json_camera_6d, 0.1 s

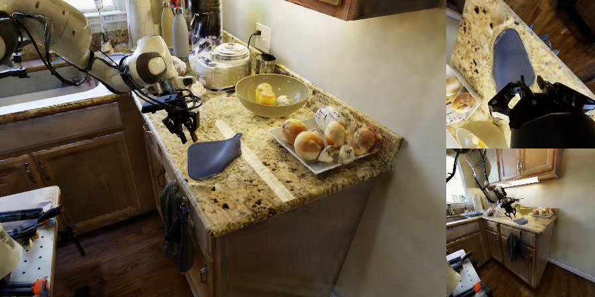R -115 -31 1079, 32 88 36, -87 12 47, 40. Camera 655, 0 -81 -59
{"arm": {"position": [-0.115, -0.031, 1.079], "rotation": [-0.372, 0.467, -0.803, -0.873, 0.118, 0.473], "gripper": 0.040}}

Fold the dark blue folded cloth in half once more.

{"arm": {"position": [-0.113, -0.032, 1.079], "rotation": [-0.372, 0.467, -0.802, -0.872, 0.121, 0.474], "gripper": 0.040}}
